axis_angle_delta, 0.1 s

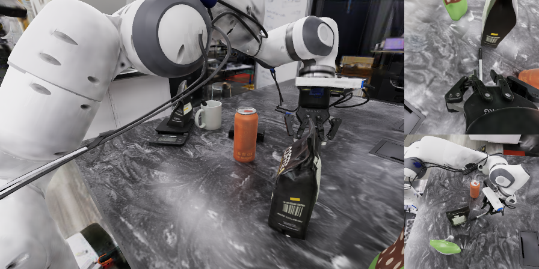R 583 -233 66, -47 -20 -86, -40 92 1, 44. Camera 21 -360 377, 66 60 -45, 66 -75 -3

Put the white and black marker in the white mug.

position: 0.5 -0.2 -0.1; rotation: -0.69 0.50 -0.53 2.1; gripper: 4.4
